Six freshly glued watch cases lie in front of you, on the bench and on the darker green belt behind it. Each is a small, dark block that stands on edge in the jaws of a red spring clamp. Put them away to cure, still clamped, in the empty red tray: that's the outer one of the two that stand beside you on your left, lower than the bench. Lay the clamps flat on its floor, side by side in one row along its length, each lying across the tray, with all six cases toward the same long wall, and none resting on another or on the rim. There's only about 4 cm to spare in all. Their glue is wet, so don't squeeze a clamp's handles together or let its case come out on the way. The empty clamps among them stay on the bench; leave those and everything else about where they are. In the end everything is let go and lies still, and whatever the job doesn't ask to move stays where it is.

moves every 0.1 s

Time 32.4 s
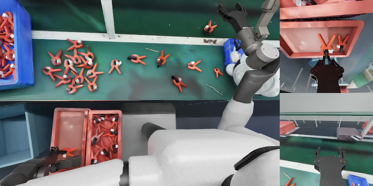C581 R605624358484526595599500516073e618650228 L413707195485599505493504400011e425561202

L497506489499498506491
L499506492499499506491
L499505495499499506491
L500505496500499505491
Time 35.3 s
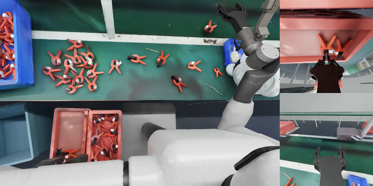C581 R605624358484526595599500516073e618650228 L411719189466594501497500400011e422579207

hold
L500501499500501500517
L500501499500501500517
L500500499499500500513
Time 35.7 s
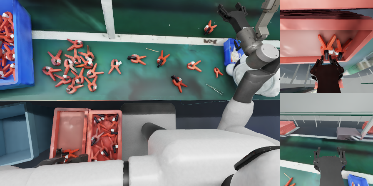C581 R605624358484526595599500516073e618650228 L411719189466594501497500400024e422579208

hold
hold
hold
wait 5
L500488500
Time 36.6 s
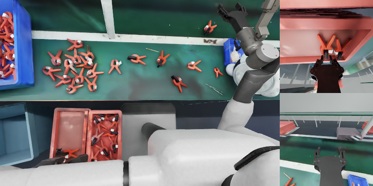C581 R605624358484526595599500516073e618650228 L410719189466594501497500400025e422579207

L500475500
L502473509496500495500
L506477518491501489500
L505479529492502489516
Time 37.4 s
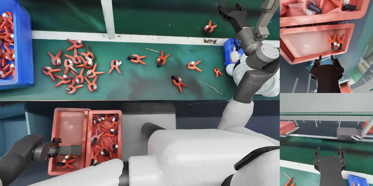C581 R605624358484526595599500516073e618650228 L417701204491598483490482402040e427557200

L509483532498502491500e502491505
L510483528497503491500
L510483528498503492500
L512483530499502491500
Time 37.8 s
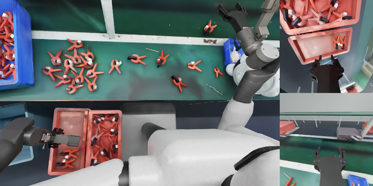C581 R605624358484526595599500516073e618650228 L422694215504598478483479404040e427555201

L512482529500501491500
L512482529501502492500
L514483528501502492500
L515483529502502492500
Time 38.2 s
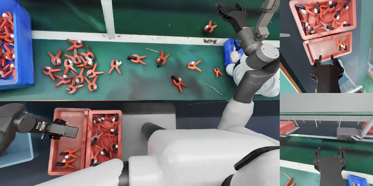C581 R605624358484526595599500516073e618650228 L428686226516596478478482404040e428554200

L515483528503502493500
L517483527503501493500
L518483526503501493500
L518483526505501493500
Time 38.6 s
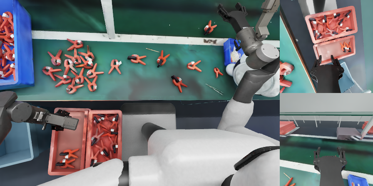C581 R605624358484526595599500516073e618650228 L434680235524595481475487404040e428555199

L520483526505501493500
L520483524505501494500
L521483524506501495500
L522484523506500495500
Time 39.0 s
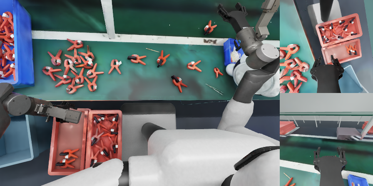C581 R605624358484526595599500516073e618650228 L443673245532594487473496404040e428554198

L522484524506500495500
L522485523507500496500
L523485523507500497500
L524486523507499497500
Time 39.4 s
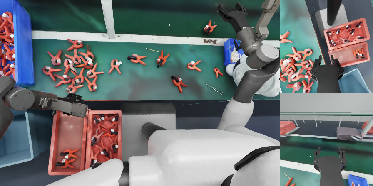C581 R605624358484526595599500516073e618650228 L453667255538592497474508404040e428554196

L525487524507499497500
L525488523506499497500
L526488524506499497500
L526490524506498498500
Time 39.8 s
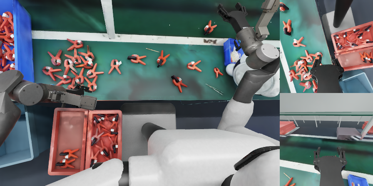C581 R605624358484526595599500516073e618650228 L461662264540591505476515404040e428555196

L526491524506498499500e495514500
L527492525505498499500e493518503
L527493526504498499500
L527494526503498499500
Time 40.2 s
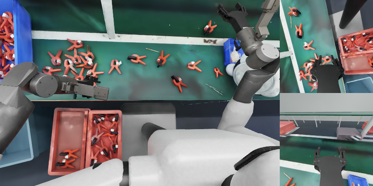C581 R605624358484526595599500516073e618650228 L472659275540591513481522404040e425563199

L526496526503498499500
L526497526502498499500
L525498527500498500500
L524499529499498500500
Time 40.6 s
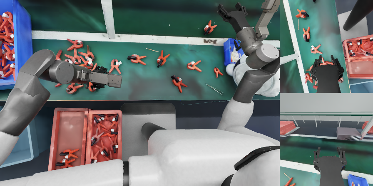C581 R605624358484526595599500516073e618650228 L482659286539591515484523404040e423575207

L523500530499498500500
L522501530498497500500
L522502530497497499500
L522503531496497499500
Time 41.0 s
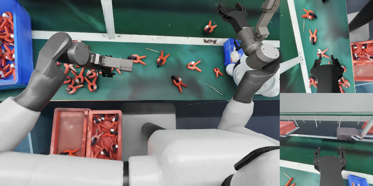C581 R605624358484526595599500516073e618650228 L489660296537592513487519403040e423590219

L520504531495497500500
L513502519497499500500
L511503516497499500500
L510505518495498501500
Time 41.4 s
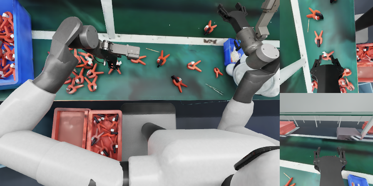C581 R605624358484526595599500516073e618650228 L494662306535593508491512401040e428600232

L513505519495498500500
L507502511e505494517
L505502508497499500500e503489515
L502503510497499501500
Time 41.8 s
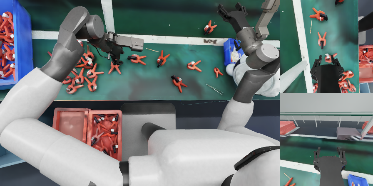C581 R605624358484526595599500516073e618650228 L497663311535594504493507400040e432600240

L505503510497499500500
L504503507497499501500
L503503506e504490512
L504503505498500500500e502487511
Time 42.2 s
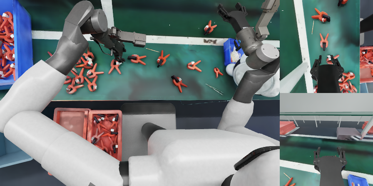C581 R605624358484526595599500516073e618650228 L499664313535594501494503400040e434600245

L500502505498500501500
L502501505498499500500
L503502505
L503502503498500500500e502489508
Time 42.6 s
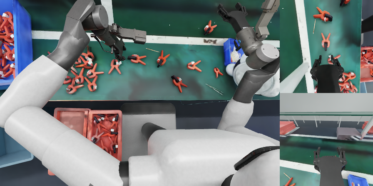C581 R605624358484526595599500516073e618650228 L500665315535594499495501400040e435598248

L502501500e500488506
L499500502
hold
hold
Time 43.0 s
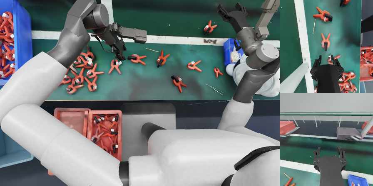C581 R605624358484526595599500516073e618650228 L500665316534594498495500400040e435596249

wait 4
L503509500
L505516500500501500500
L505518498
L503515499
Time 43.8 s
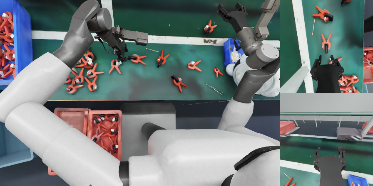C581 R605624358484526595599500516073e618650228 L502670316534594498494500400040e436597251

L503513499e501494504
L502511499e501492505
L500507500
L501506500
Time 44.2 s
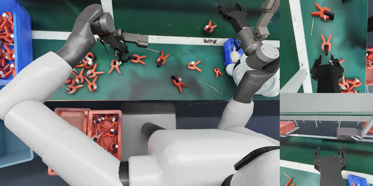C581 R605624358484526595599500516073e618650228 L503674316534594498494500400040e437596252

L502506500
L502506499
L502506499e501494503
L501506499e501493503
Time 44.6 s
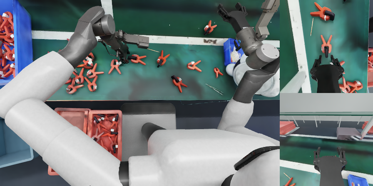C581 R605624358484526595599500516073e618650228 L504676316534594498494500400040e438595253

L499503500501501501460
L500501500500501500460
L500500499500501500474
L499500500500500500491
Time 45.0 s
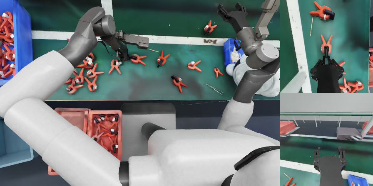C581 R605624358484526595599500516073e618650228 L504677316534594498493500400011e437594253

L499500500500500500491
L499500500500500500491
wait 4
L500493500
L500485500
L497474495
L495468489501499498491
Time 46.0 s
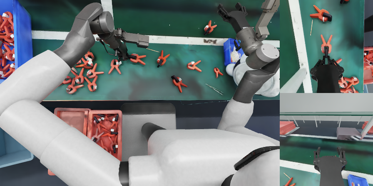C581 R605624358484526595599500516073e618650228 L503670314535594497493500400010e435592250

L491472482502498497491
L487479477502499497491
L484485473
L483488473500499498491
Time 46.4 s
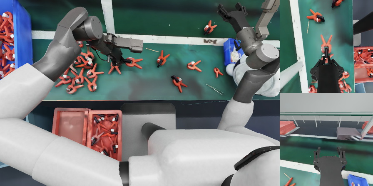C581 R605624358484526595599500516073e618650228 L497662304538593500495502400010e428588238

L483492472500499497491
L481495472
L480498471500499498491
L481500471
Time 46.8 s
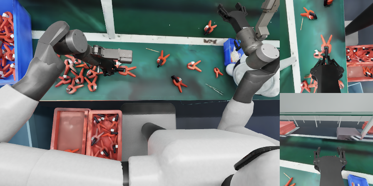C581 R605624358484526595599500516073e618650228 L489660293541591501496503400010e424585224

L479502472499499498491
L480503471
L478505472
L479506472499500499491
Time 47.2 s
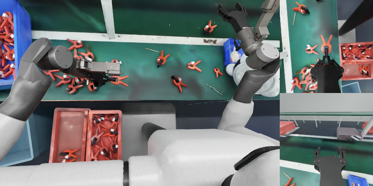C581 R605624358484526595599500516073e618650228 L480661282542591500496502400010e422581210

L478508473
L478508473498499499491
L478509473
L478510473
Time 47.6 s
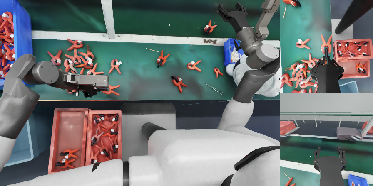C581 R605624358484526595599500516073e618650228 L471664271544590499496501400010e423577199

L478511473
L478511474498500499491
L478511474
L477512474e505484488
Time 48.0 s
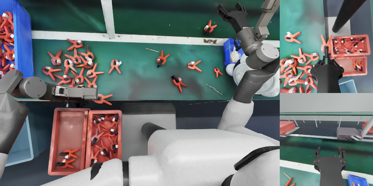C581 R605624358484526595599500516073e618650228 L462668261545590498496500400010e425573192

L478513475e505482491
L477513474498499501491
L477514474
L477515475
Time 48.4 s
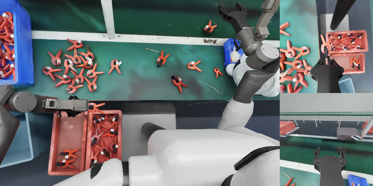C581 R605624358484526595599500516073e618650228 L453673251544590498496499400010e427568188

L477515475498499500491
L478515475
L478515475498500501491e501491503
L478515475e501491505
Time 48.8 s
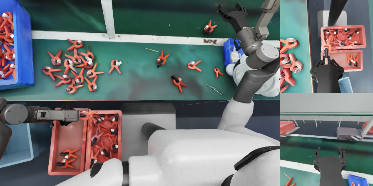C581 R605624358484526595599500516073e618650228 L444679242544590497496498400010e427565188

L478516475
L478517475499499501491
L479517475
L480517475499500501491
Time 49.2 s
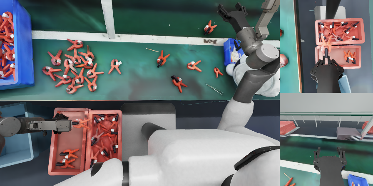C581 R605624358484526595599500516073e618650228 L435686232542590496496498400010e427565189

L480517475499500502491
L480518476
L481518476499499501491e496502513
L480518476e496502514
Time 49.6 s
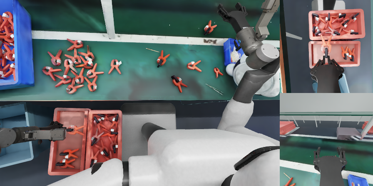C581 R605624358484526595599500516073e618650228 L426693223541591497497498400010e426566192

L481518473499500502491
L480519474
L482519475499500502491
L481520475
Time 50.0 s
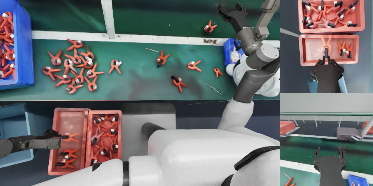C581 R605624358484526595599500516073e618650228 L419700215538592497497498400010e425569195

L490512485
L491511486500500501491
L491512486
L490512483500500502491
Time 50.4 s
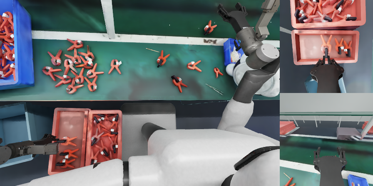C581 R605624358484526595599500516073e618650228 L414705208537593498497499400010e423573199

L494508490
L496507492
L496508493
L496507491500500501491
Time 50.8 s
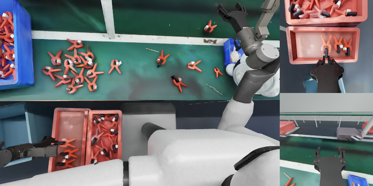C581 R605624358484526595599500516073e618650228 L412708206536593499497500400010e423575201

L497506492
L497505493
L498505495
L498504495
